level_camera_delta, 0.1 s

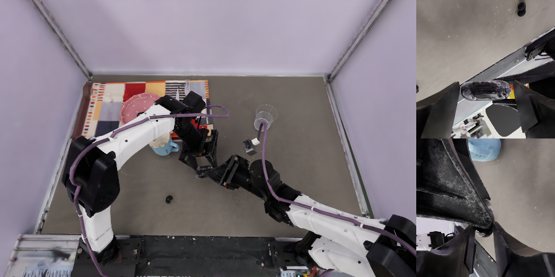R 9 672 214, -73 38 57, 52 85 11, 25. L -12 679 243, 47 84 -25, 85 -51 -11, 73. Camera 801, 0 89 45, 100 0 0

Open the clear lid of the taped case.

R500500500500500500485 L500501502500500500507
